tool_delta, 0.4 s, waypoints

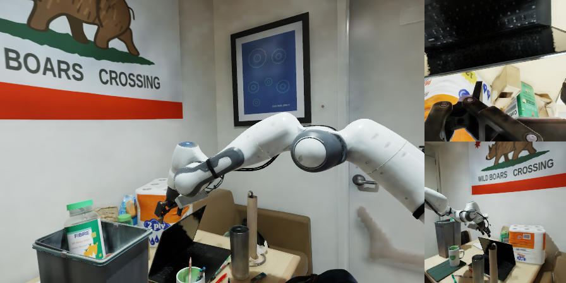R -186 365 959, -28 91 31, -69 3 -72, 89. Camera 601, 0 5 100, 100 3 0

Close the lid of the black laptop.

R534502540495506500500
